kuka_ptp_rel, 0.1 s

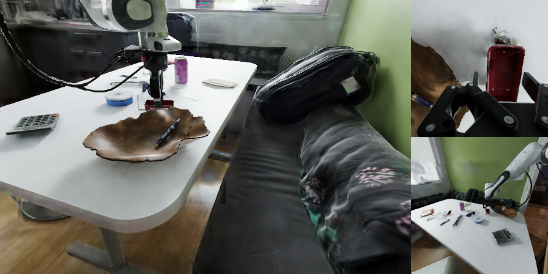R joints 11 47 -7 -89 7 138 46, 696 52 44, 0 -2 -100, 71 70 -1, 68. Camera 263 -506 317, 67 54 -50, 64 -76 4

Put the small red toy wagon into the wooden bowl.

PTP_REL {A1 -0.01, A2 0.16, A3 0.02, A4 0.05, A5 0.01, A6 0.10, A7 0.00}
GRIP(67.6)
